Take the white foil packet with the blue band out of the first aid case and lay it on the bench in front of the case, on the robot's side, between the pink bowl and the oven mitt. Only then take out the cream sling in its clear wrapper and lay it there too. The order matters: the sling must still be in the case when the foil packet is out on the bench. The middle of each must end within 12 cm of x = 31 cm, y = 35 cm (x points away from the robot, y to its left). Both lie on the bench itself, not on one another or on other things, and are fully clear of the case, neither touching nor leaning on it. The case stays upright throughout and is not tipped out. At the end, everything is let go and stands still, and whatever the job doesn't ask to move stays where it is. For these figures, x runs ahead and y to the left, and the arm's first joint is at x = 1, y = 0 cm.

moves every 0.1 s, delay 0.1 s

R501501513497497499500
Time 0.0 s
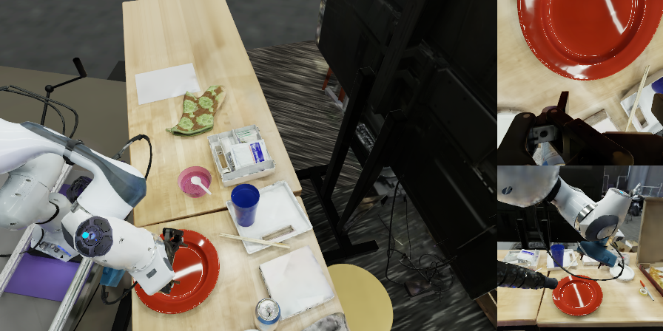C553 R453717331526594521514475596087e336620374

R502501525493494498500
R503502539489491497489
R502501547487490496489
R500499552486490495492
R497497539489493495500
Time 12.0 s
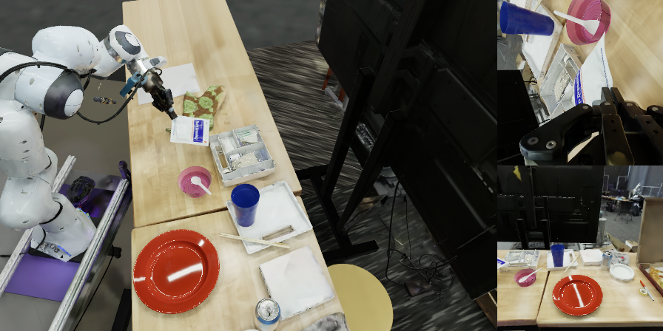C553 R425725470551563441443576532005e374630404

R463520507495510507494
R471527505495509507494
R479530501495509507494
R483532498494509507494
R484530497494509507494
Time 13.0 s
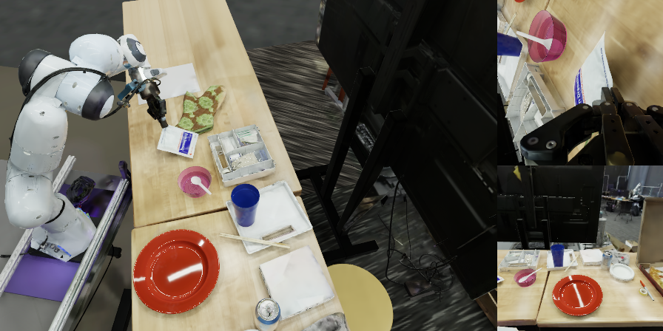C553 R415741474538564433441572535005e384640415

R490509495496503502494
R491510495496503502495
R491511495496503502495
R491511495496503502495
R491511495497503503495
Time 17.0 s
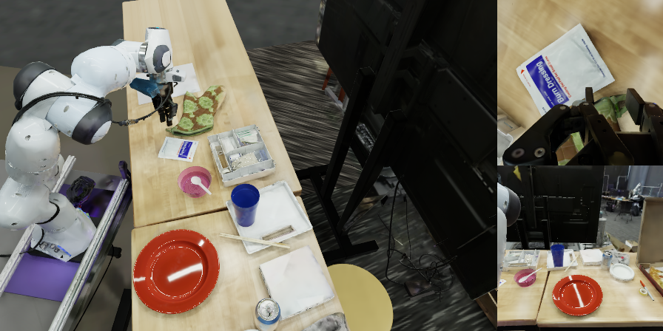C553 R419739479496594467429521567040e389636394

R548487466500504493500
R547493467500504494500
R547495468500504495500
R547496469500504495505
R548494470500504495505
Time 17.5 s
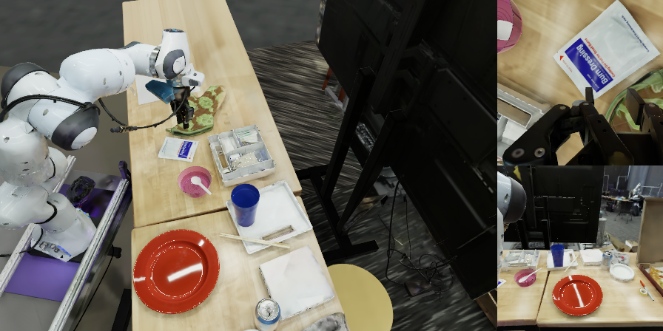C553 R436738472496597475437517576040e386633388

R548492471500504495505
R549490472500504496500
R548490473500504496500
R548491474500504497500
R547492475501504497500
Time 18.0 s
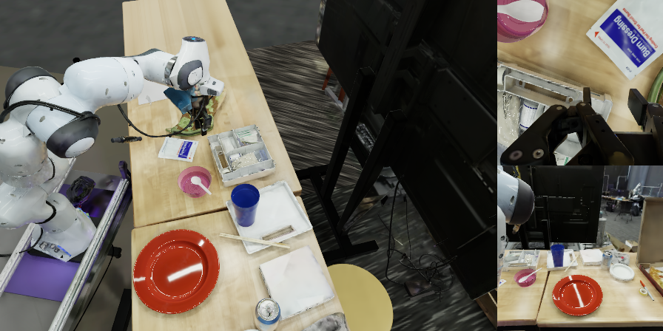C553 R454737464497598482445514582045e388634385

R547494476501504498500
R546495477502504498500
R546496478502504499505
R546497478502505499505
R546497479502504500500
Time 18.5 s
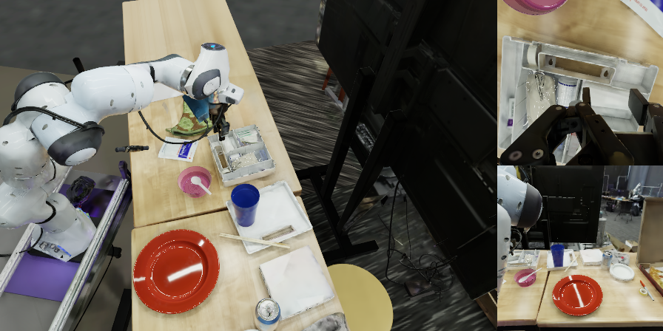C553 R472736457499599489454509588050e392637382

R547499479503505500500
R546501481503505499500
R543503482503505499500
R531503487501503500500
R525506489500501500500
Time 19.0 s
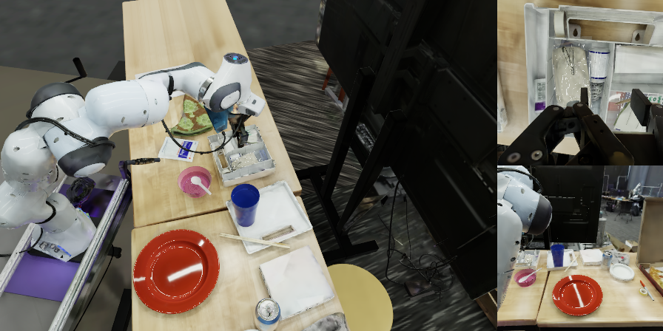C553 R488736451499600498464502593050e398642379

R520508492499500500500
R517510492498500500500
R515510493
R513508493497499500500
R511506494497498499500
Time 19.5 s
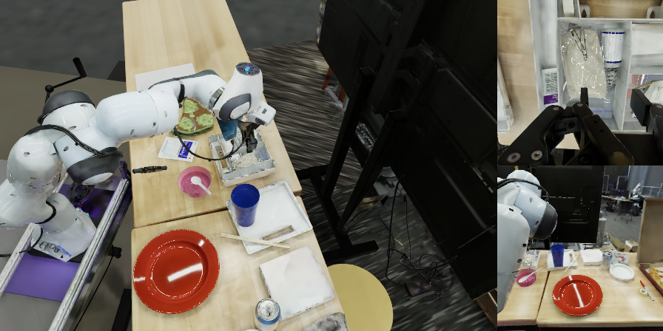C553 R495740449499600502469497595050e402646377

R510505494496498499500
R508505493496498499500
R508505493496498499500
R508505493495498499500
R505503494495497500500
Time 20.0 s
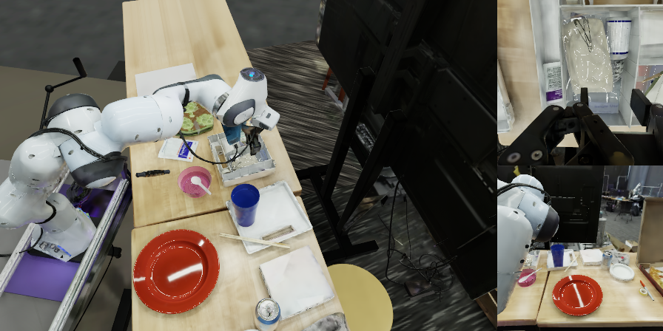C553 R498742448499600505471495596050e403648377

R503502495495497500500
R502500496494496500500
R501500496494496499500
R500500495494496499500
R500500494494496500500
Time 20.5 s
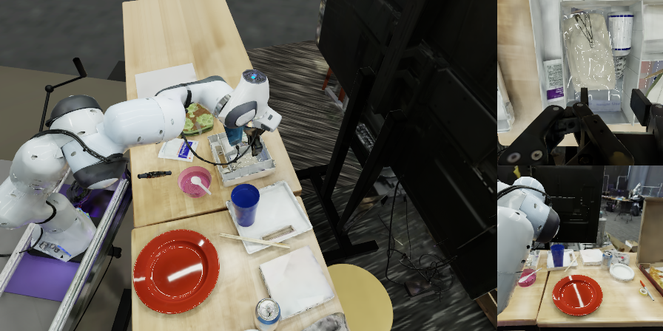C553 R499742449499600505471495596050e404649377

R500499494494497500500
R499498493495497500500
R499497493496498499500
R499497494497499499500
R499498494
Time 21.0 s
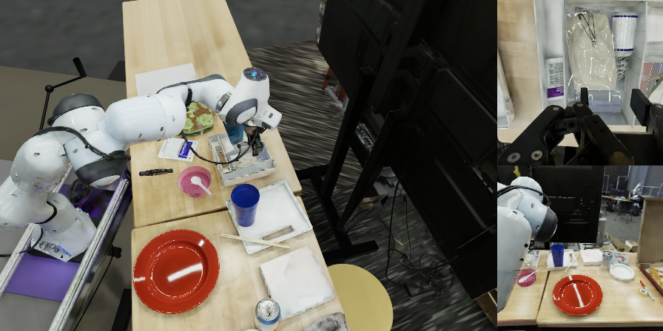C553 R499743448499600501468498595050e404649379

R498498496
R498499498
R498500499
R498501499
R498502499
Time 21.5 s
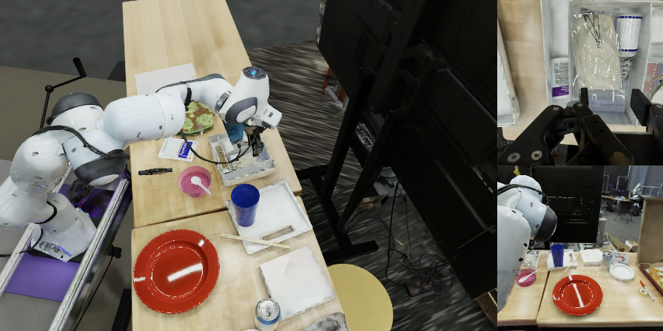C553 R499742447500600500468500595050e404648379

R498502500
R498501500
hold
hold
hold
hold
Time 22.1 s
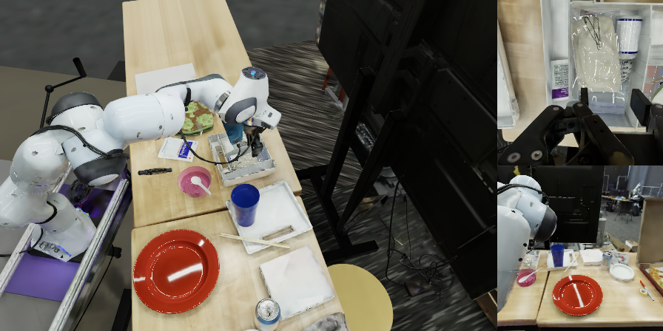C553 R499742447500600500467500595050e404648379

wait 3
R502507501
R503513502
R503517502
R503519504
R503519506
R504519508
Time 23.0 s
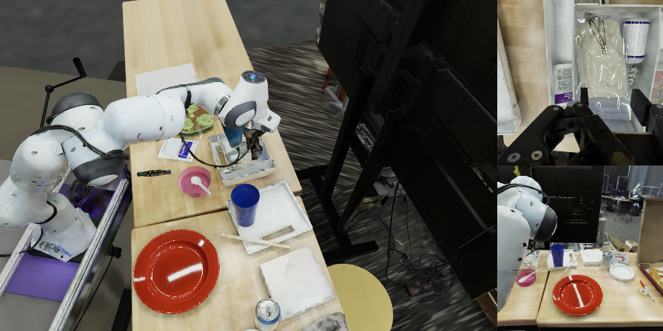C553 R498746445499600499468501595050e404648379

R504519510
R504518511
R504519511
R504520510
R505519508498500499500
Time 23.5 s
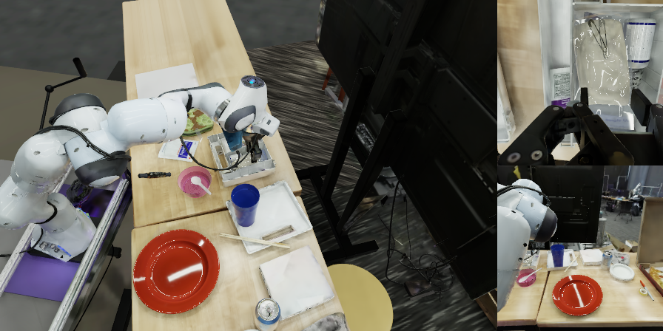C553 R498750446499600499467501594050e405649379

R505518507495500498500
R506514506493500497500
R506511506492500497500
R506507504495499498491
R507505502497497499491
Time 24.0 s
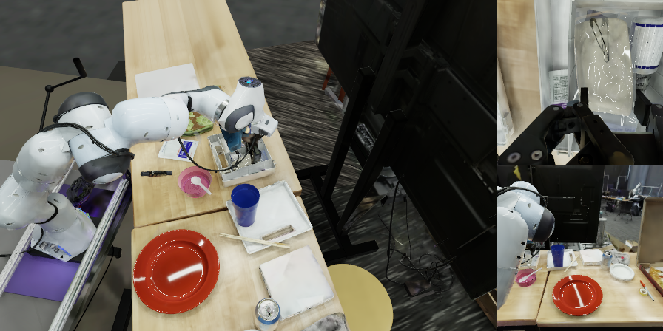C553 R498754446503600492466509594048e406650382

R506503500498496500485
R506502499498494500492
R505499500499494501486
R503496501499494501492
R503492500496494500489
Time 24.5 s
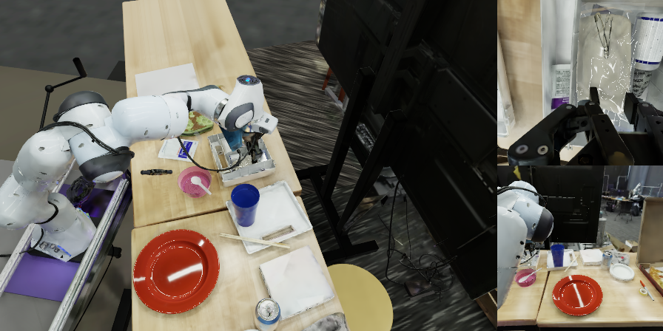C553 R500753446505599491462510592025e405650383

R503491498494494499495
R503490495489495497500
R504491492486497496500
R503494489484498495500
R502496488483500494500
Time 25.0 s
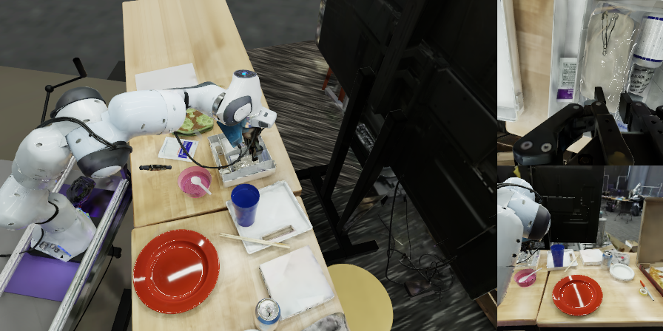C553 R500750444510598481458521588020e404648385

R501497491483501494490
R499498496484501494490
R498495501487501496482
R497493505490501497490
R499482506491501497492
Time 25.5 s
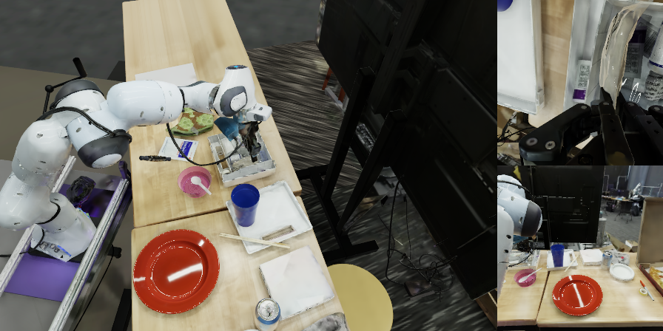C553 R500748441517592465460538583004e402647391

R501472507492501497495
R501455509491501496495
R500443513490501496495
R499454511492501497495
R499472509495501499495
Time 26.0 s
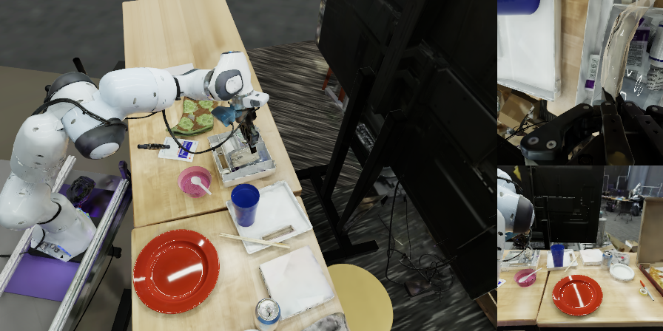C553 R499734444521588457463548579004e399645395

R500490505
R502502502
R502506502
R501505504
R501505506
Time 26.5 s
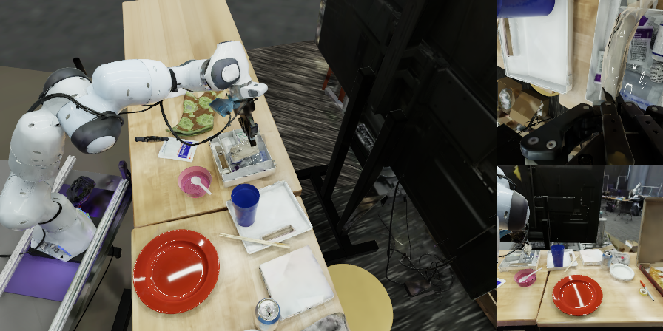C553 R499730443522586455464550579004e397643396

R501504507
R502503505
R502502502
hold
hold
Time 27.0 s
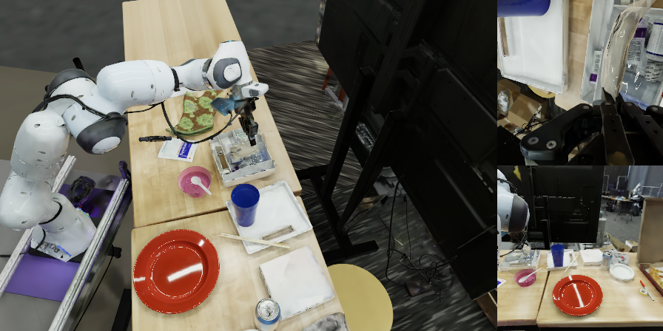C553 R499732445520587455463550579005e399645398

hold
hold
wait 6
R485497498499501499495
R472495497498503499495
R457494496498505499495
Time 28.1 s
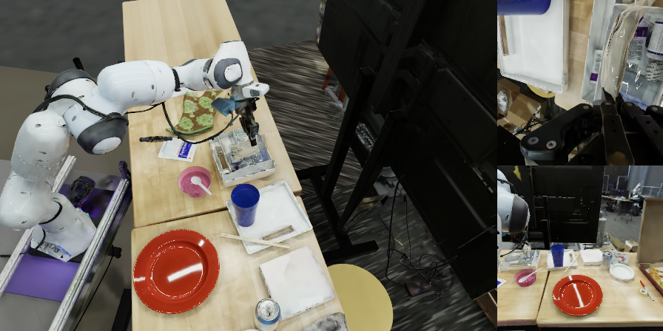C553 R499732445520587454463550578005e397644398

R446492495498507499495
R441491494498508498495
R450492492498507498495
R449494490498507498495
R448496490498508498495
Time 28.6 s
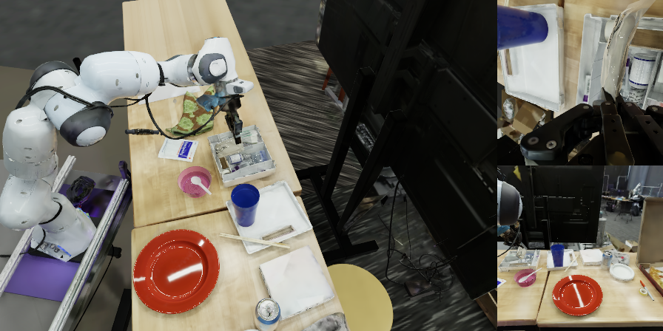C553 R483729445518585450467553578004e389637397

R444497490498508498495
R452497491498507498495
R451496491498507498495
R449497491498508497495
R444497492498509497495
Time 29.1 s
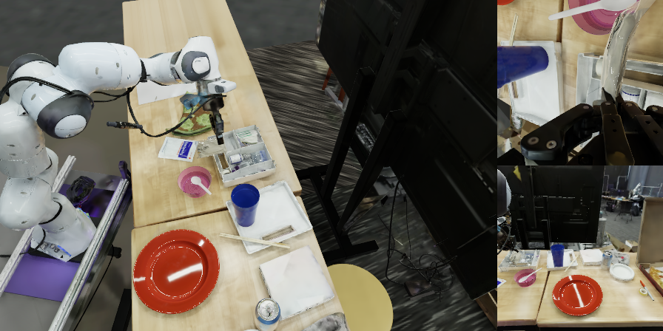C553 R468728443515583447472555578004e380631397

R452498493499508497495
R451497493499507497495
R450497492499507497495
R446498492498508498495
R454498493498507497495
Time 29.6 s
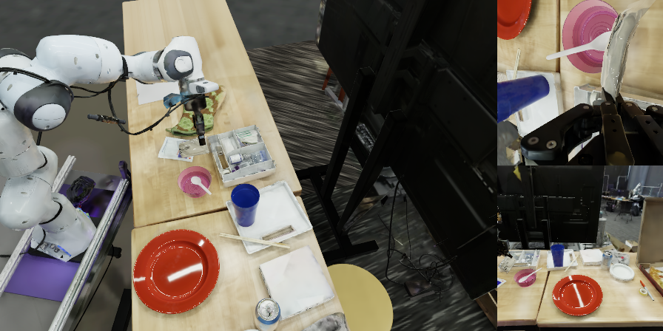C553 R452728442512582444477557579004e370627397

R453498494498507497495
R451499494499508497495
R446499493498508497495
R455498494499507497495
R455505493498508497495
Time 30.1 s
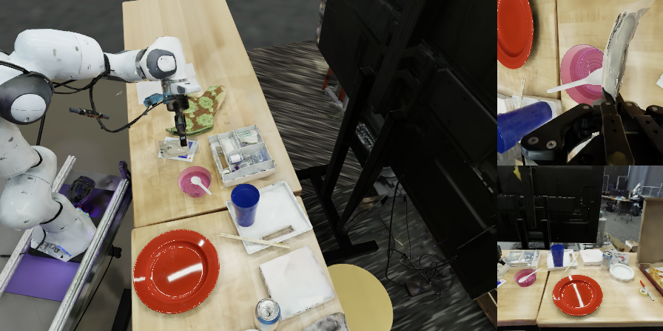C553 R436728441509580441482560578004e361624397

R455512493498509497495
R452519493497510497495
R462517495498508497495
R473523497498508497495
R483527498499507497495
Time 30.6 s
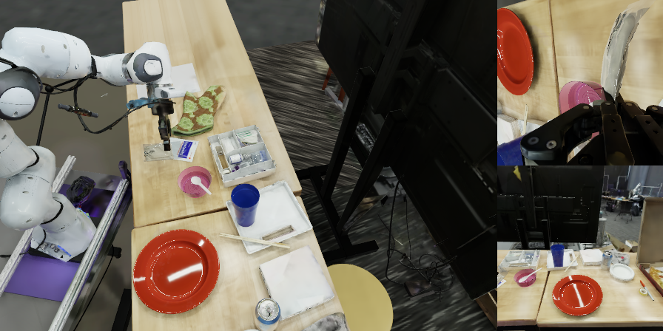C553 R423733439506577437489563577004e357623397

R489530499500507498495
R493533502500506498495
R496531505501505498495
R498528506501504498495
R500522506501503497495
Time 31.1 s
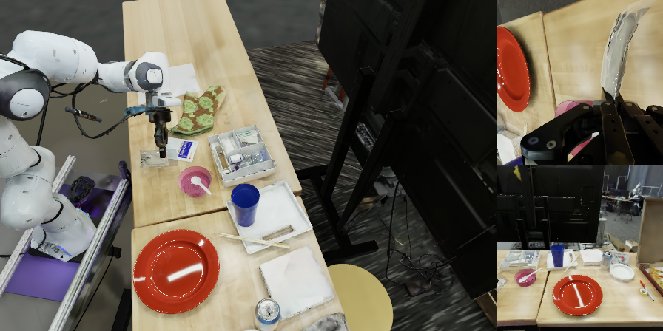C553 R419741437501576435494565576004e360624398

R502518506501502497495
R503516506501501497495
R503516506501500497495
R503516506502500497495
R503517506502500497495
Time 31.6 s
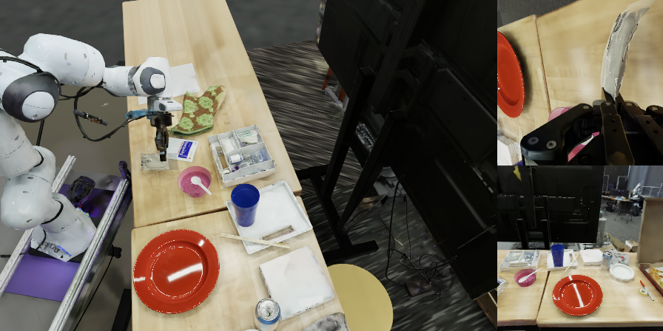C553 R419745437500576434495565575005e364625399

R503515506502501497495
R503513505502501497495
R503510505502500497495
R503508505501500497495
R503507505501500497495
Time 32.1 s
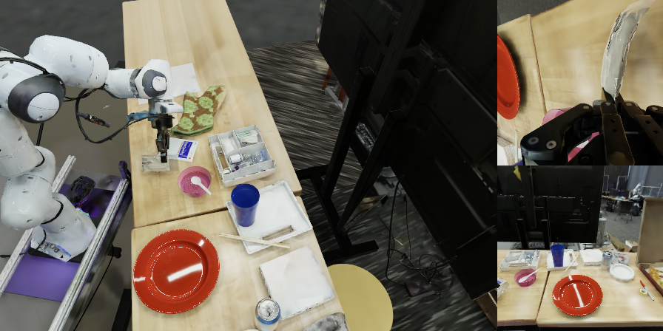C553 R419747437500576435495565576005e366626399

R502507505501500497495
R502507504501500497495
R501505502
R501503501
R500501500
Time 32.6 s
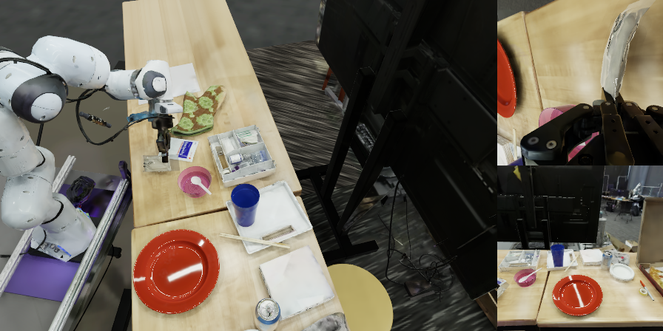C553 R419749439502576435496565576005e367626400

hold
hold
hold
R500501500502500500514
R500503501504500500510
R499506503509500501523
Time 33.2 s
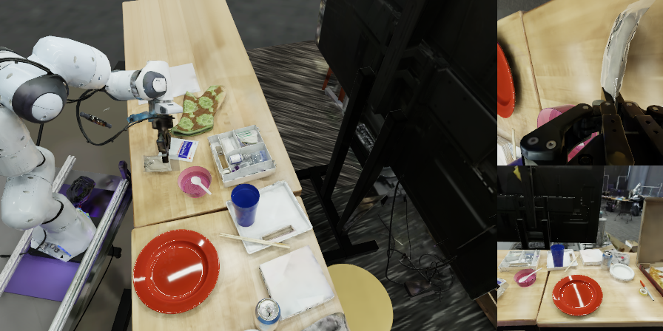C553 R420750439503577437497564577014e367626399

R499508505513501501515
R497507509518501502521
R496504511521501502511
R496490513519500502513
R496478513516499501507
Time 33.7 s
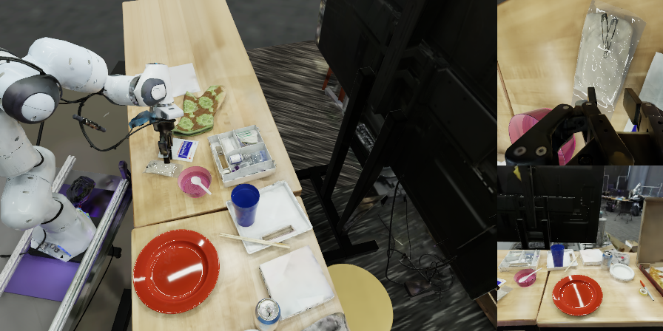C553 R420755445502588453497547588038e362624398

R496460509514499501518
R497448505514499501514
R498439500515499501524
R498436497516499500515
R496452495511498500513
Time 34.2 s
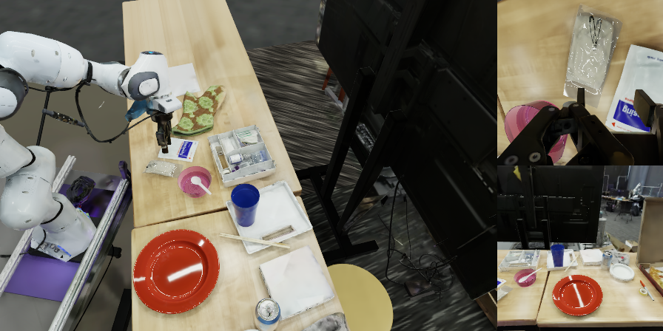C553 R421740450500595470498530595063e347621395

R493471494507498500506
R489487495503498501500
R488497496501499503500
R490500497501499504500
R492500498501499504500
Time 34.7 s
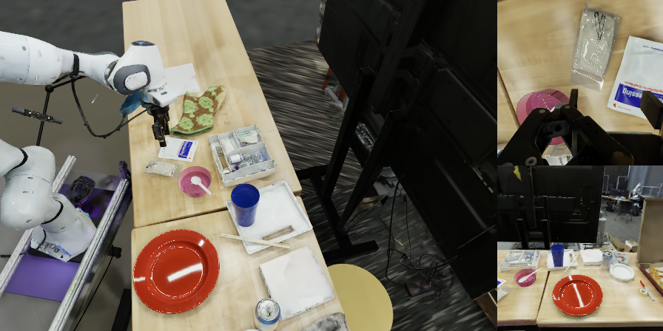C553 R421733449503597475497525597069e336621392

R494498498501499503500
R495497498
R497497498
R499497499
hold
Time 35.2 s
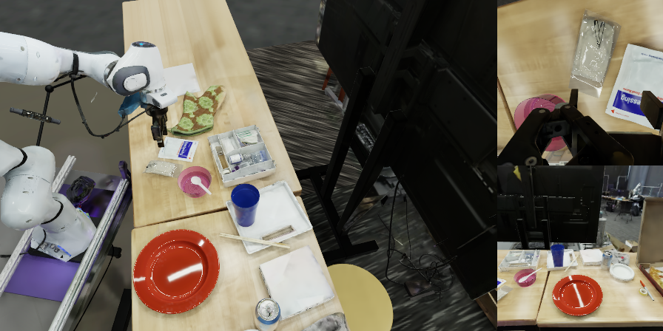C553 R419732449500597476496524597069e335621392

hold
hold
hold
hold
hold
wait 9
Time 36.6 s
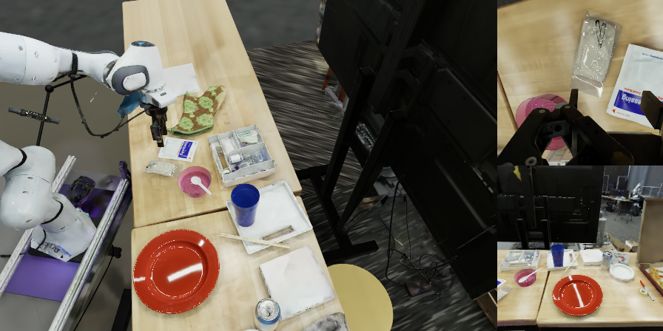C553 R419732448501597476496524597069e335621392

done
